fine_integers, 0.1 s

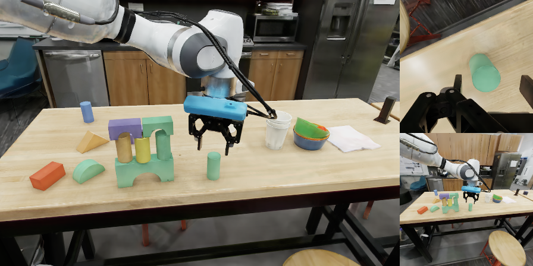R 542 -469 93, -2 2 -100, 18 98 1, 71. Camera -56 -476 487, 87 7 -50, 9 -100 3
54207,-46862,9347,-2798,-31023,-256,7108

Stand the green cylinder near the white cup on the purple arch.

54446,-47211,7309,-2815,-31232,-59,7166
